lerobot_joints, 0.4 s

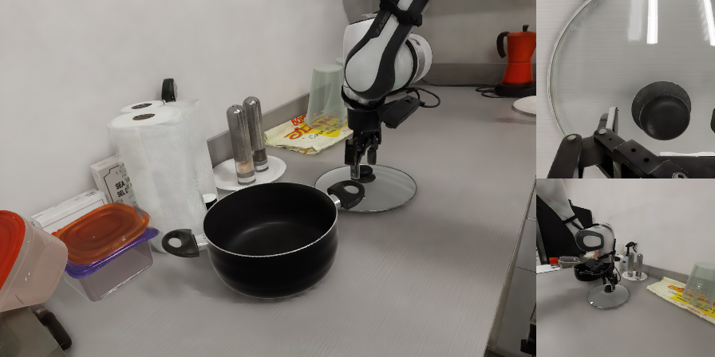R joints -9 35 -4 -114 2 150 -12, 594 -134 47, 0 0 -100, 1 100 0, 83. Camera 249 595 442, 60 -67 -44, -78 -62 -12
{"j1.pos": -9.2, "j2.pos": 35.1, "j3.pos": -3.7, "j4.pos": -113.7, "j5.pos": 2.1, "j6.pos": 149.7, "j7.pos": -12.1, "grip.pos": 100}

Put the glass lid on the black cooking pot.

{"j1.pos": -9.1, "j2.pos": 35.5, "j3.pos": -3.7, "j4.pos": -113.4, "j5.pos": 2.2, "j6.pos": 149.9, "j7.pos": -12.1, "grip.pos": 100}
